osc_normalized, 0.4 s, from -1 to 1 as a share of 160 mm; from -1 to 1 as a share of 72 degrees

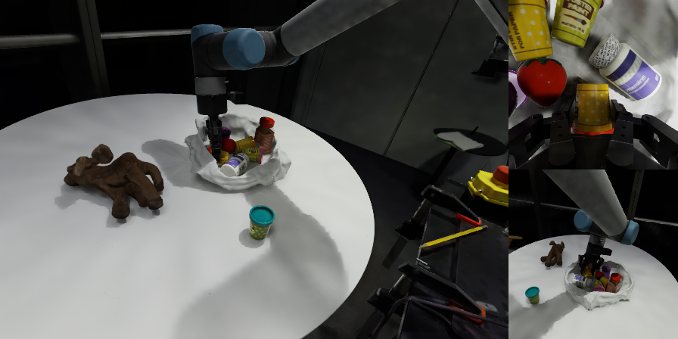R 702 33 35, -28 10 -95, -72 63 28, 42. Camera 280 486 420, 45 -70 -56, -77 -62 15

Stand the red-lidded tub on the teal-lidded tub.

[-0.020, -0.007, 0.315, -0.013, 0.008, 0.087, 0.96]
